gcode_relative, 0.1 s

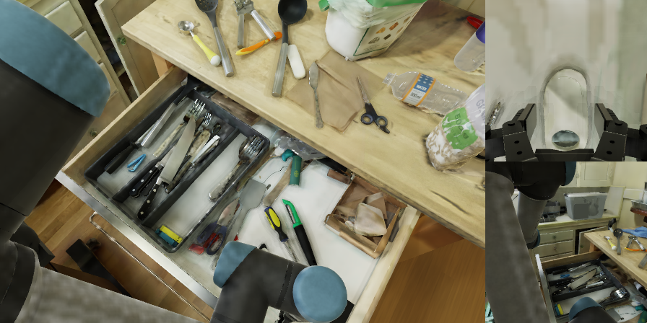R 331 -518 -154, 0 0 -100, -100 -7 0, 54. Camera 232 -451 612, 35 29 -89, 64 -76 1

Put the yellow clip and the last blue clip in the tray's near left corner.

G91 G1 X-0.1 Y0.1 Z6.4
